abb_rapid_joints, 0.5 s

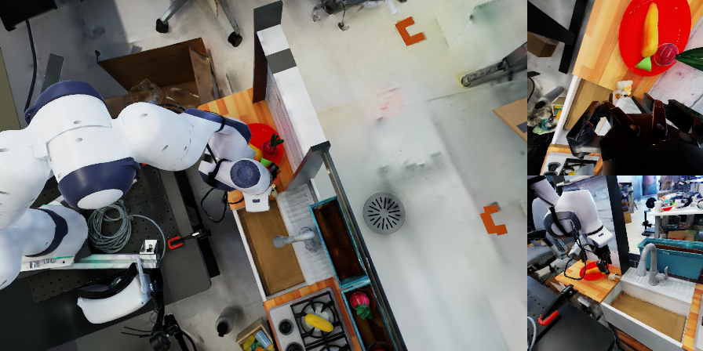R joints 12 52 -9 -113 47 171 21, 589 -29 190, 17 0 -99, 86 49 15, 69. Camera 534 -187 1388, 5 16 -99, 95 -31 0
MoveAbsJ [12.0,51.7,-9.4,-112.9,46.9,171.1,20.8], vmax, fine, tool0;
g_MoveTo 69.3;

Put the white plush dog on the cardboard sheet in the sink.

MoveAbsJ [11.6,52.0,-9.7,-112.9,47.4,171.1,21.3], vmax, fine, tool0;
g_MoveTo 69.1;
